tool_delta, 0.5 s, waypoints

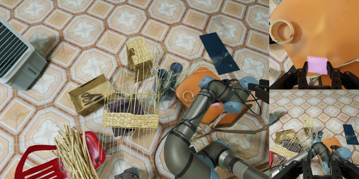R 395 420 173, -19 80 57, 95 0 31, 40. L 549 932 260, 0 100 0, 97 0 23, 52. Camera 1487, 0 94 35, 100 0 0

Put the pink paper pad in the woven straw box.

R500500500500500500501 L538330476495497466460
